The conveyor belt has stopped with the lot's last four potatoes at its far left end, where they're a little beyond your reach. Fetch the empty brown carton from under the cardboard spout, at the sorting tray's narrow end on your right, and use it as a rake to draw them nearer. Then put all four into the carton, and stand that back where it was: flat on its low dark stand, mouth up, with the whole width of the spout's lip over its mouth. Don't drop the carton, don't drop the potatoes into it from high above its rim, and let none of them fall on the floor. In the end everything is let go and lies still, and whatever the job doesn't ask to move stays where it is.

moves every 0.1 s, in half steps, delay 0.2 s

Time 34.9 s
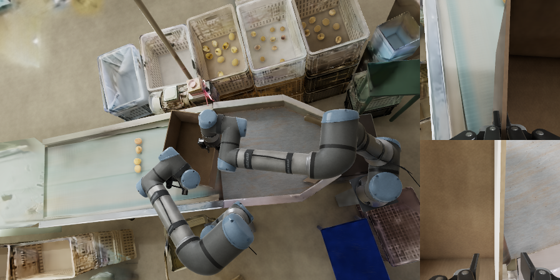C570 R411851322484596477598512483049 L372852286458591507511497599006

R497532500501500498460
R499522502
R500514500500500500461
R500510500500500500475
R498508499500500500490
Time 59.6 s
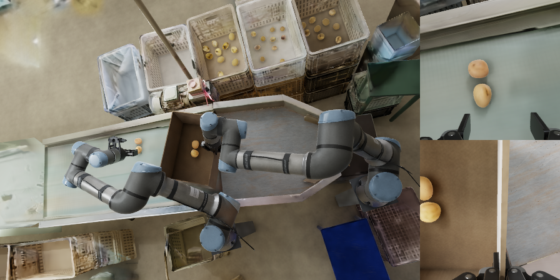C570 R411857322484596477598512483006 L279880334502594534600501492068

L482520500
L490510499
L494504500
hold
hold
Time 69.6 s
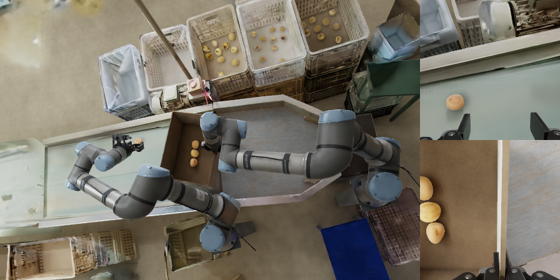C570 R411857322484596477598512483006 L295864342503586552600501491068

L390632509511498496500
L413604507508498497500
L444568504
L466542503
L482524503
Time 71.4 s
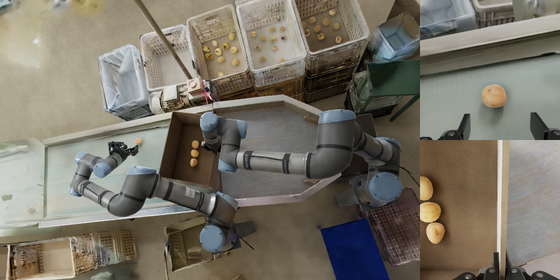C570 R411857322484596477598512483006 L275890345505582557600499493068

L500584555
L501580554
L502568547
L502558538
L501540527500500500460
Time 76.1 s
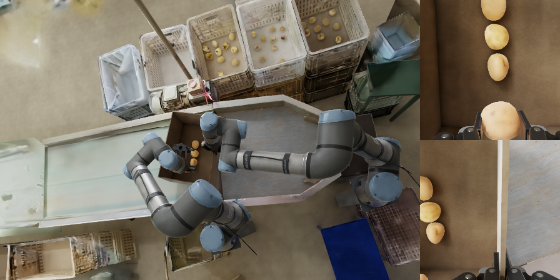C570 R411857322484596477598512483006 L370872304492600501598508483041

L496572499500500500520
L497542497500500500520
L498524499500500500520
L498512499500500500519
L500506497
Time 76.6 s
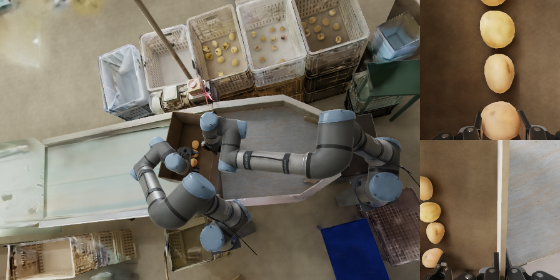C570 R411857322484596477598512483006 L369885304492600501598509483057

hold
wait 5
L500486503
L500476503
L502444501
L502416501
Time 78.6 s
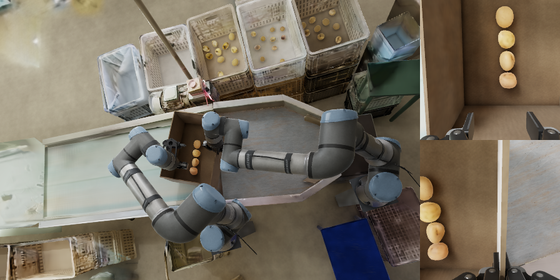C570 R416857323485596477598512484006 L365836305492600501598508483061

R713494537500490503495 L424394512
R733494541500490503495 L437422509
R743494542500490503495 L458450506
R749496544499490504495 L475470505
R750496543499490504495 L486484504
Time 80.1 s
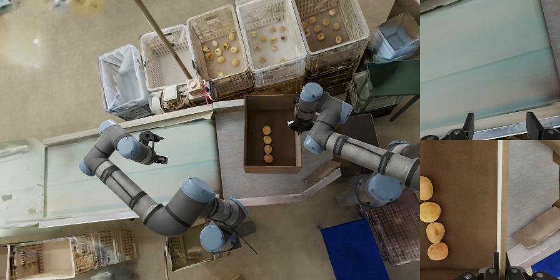C570 R520857342486596474599514498006 L352816307492600501598508483061

R751528541500492497495
R751530541500492497495
R751530541498492496495
R751528541498492496495
R753528540498492496495
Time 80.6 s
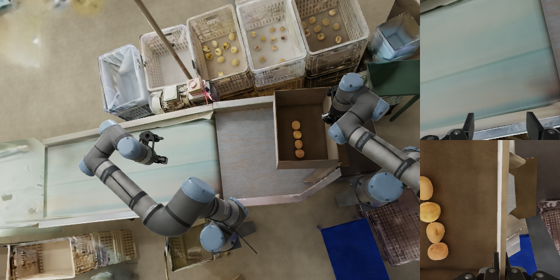C570 R557861350488596474599513502006 L352816307492600501598508483061

R753528540498492496495
R753528540498492496495
R751528541500492497495
R751528541500492497495
R744540540501492496495
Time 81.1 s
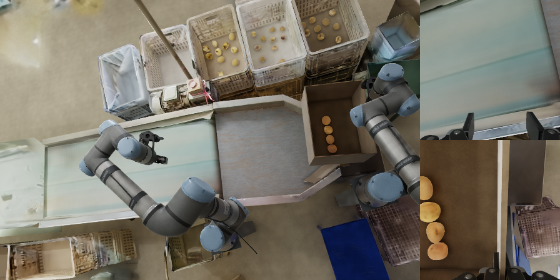C570 R595866357491596473599511506006 L352816307492600501598508483061

R737550540500492494495
R717580538500490494495
R701604535500490494495
R673638532501488493495
R651664529501488493495
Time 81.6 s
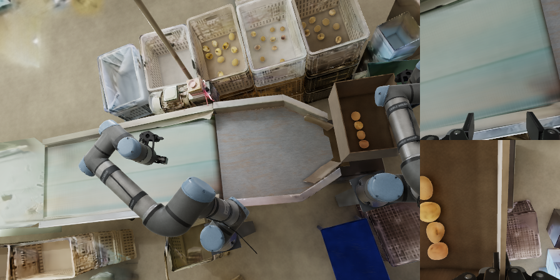C570 R630873363495596473599508510006 L352816307492600501598508483061

R624668524501488493495
R604664517501488493495
R576634512500490494495
R557606507500492494495
R536570504
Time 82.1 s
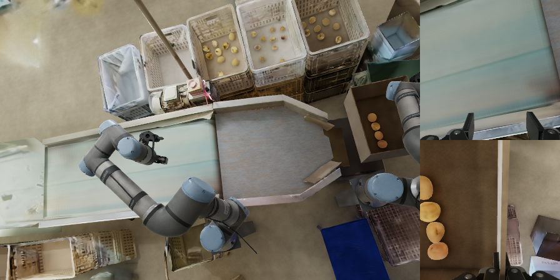C570 R650896368500597474599505516006 L352816307492600501598508483061

R521542500
R511524499
R505512497
R503508497
R500504497
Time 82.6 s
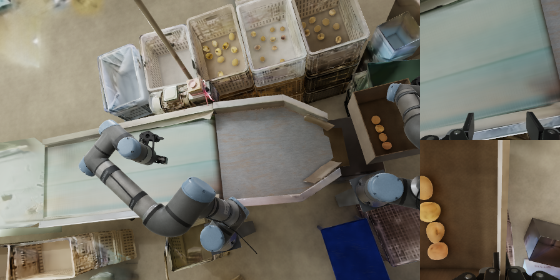C570 R654904368502597474598503518006 L352816307492600501598508483061

R500504497
hold
hold
hold
hold
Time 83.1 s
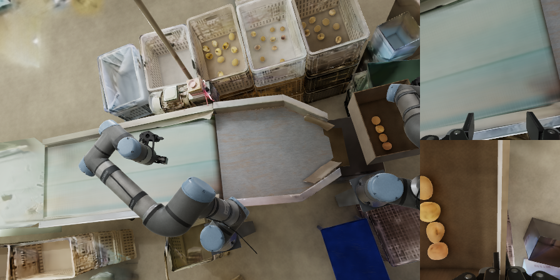C570 R654905368502596474598503519006 L352816307492600501598508483061

hold
R500510500
R500524500
R500558500
R500590500502502501495
R500632500
R498666499
R500692497
R500708497502502501495
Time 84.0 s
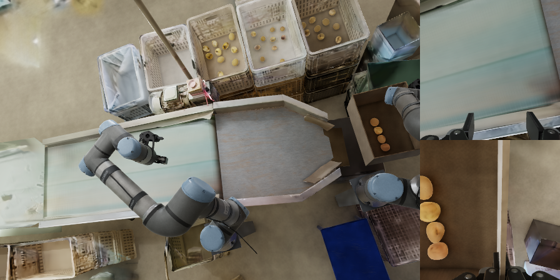C570 R654918368502597474598503518006 L352816307492600501598508483061

R498718496
R500722494503502503495
R500718494
R500712497
R497694497
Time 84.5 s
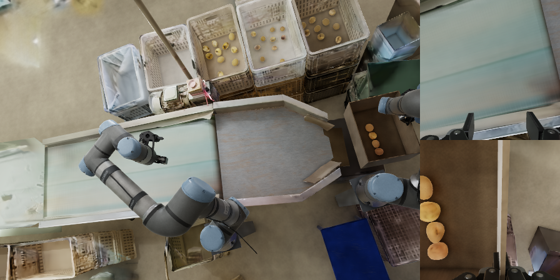C570 R654949368501597475598504517006 L352816307492600501598508483061

R494678498
R480646496
R467620495
R441586492
R423558489
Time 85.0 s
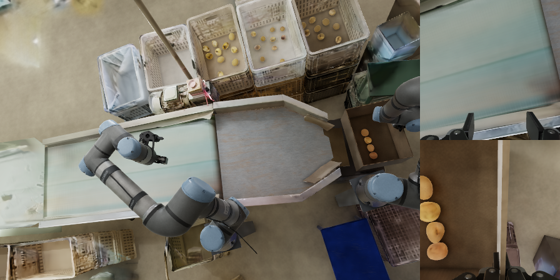C570 R653976367500597475598504517006 L352816307492600501598508483061

R405536488
R394520483
R395514484
R401512484
R419516486501500498495
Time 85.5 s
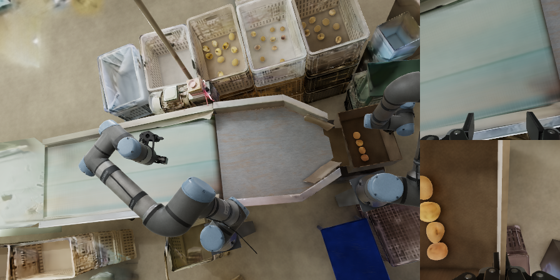C570 R641983365500597475598504517006 L352816307492600501598508483061

R435518489
R457520492
R473522495
R484518497501500498495
R490516499
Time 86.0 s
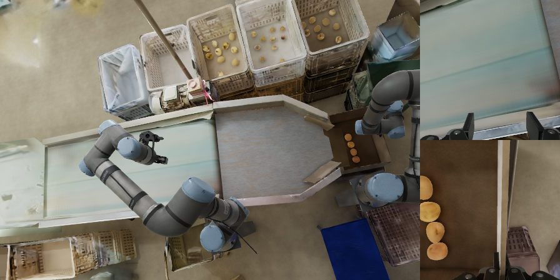C570 R630985364501597476598503517006 L352816307492600501598508483061

R494510500501500498540
R497506503501500498540
R499504502501500498540
R500502503501500498540
R499502502500500500538
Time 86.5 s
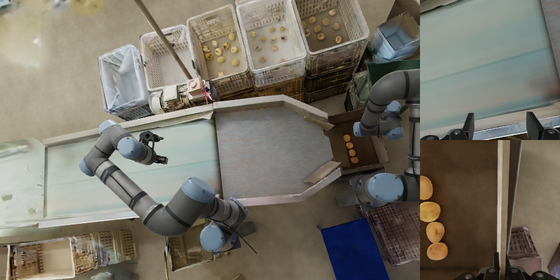C570 R629987363502597476598503518012 L352816307492600501598508483061

R499500502500500500523
R500500500500500500508
R500500500500500500505
hold
hold
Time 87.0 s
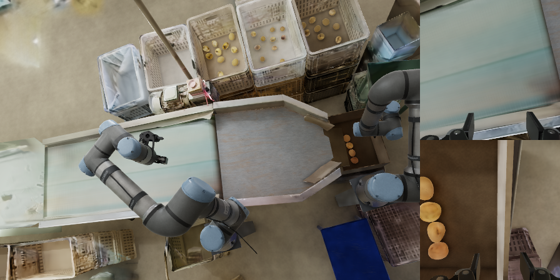C570 R629987364502597477598502518050 L352816307492600501598508483061

hold
R500490500
R500480500
R500454500
R500428503
R500388503
R500356503
R502324501
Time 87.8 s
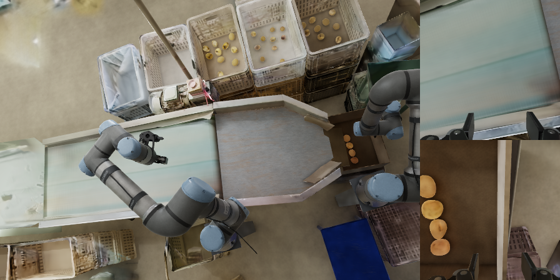C570 R629982363502597476598502518051 L352816307492600501598508483061

R500302500
R500286500
R498278499
R500294497
R500312497
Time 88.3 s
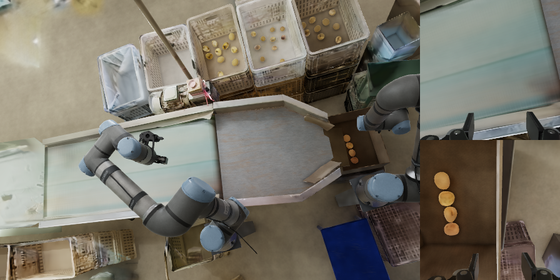C570 R629954364502597476598502518051 L352816307492600501598508483061

R500352497
R500386497
R500426497
R500454497
R501474498
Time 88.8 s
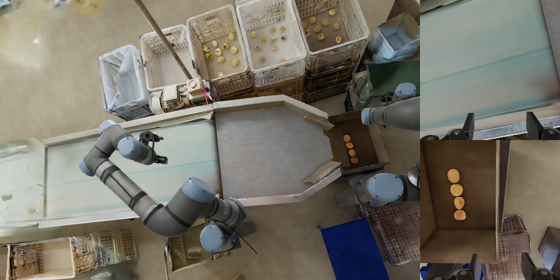C570 R629931364502597476598502518051 L352816307492600501598508483061

R500486500
R500492500
R500496500
hold
hold
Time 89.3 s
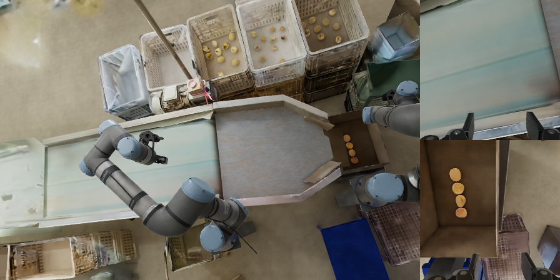C570 R629927364502597476598502518051 L352816307492600501598508483061

hold
hold
hold
hold
hold
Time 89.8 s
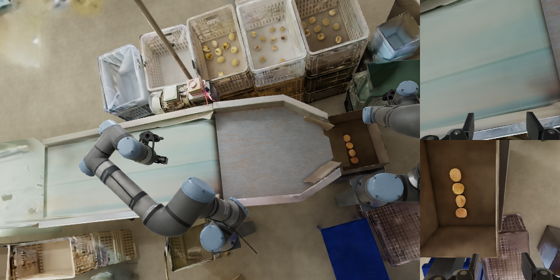C570 R629927364502597476598502518051 L352816307492600501598508483061

hold
hold
hold
hold
hold
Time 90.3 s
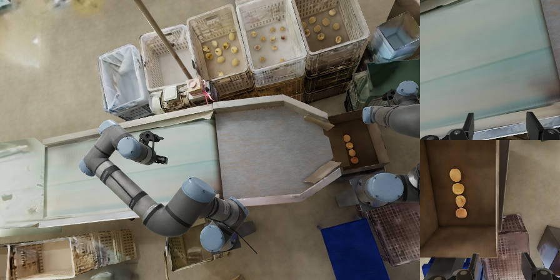C570 R629927364502597477598502518051 L352816307492600501598508483061

hold
hold
hold
hold
hold
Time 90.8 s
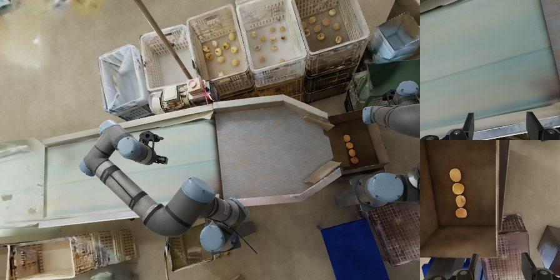C570 R629927364502597477598502518051 L352816307492600501598508483061

done
